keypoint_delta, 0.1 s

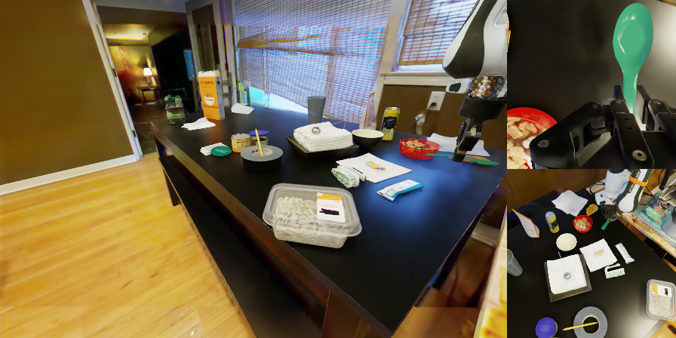R 591 264 552, 0 100 1, -62 0 -78, 16. Camera 330, -2 45 89, 100 5 0

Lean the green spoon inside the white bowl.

R495455516467497509486497535
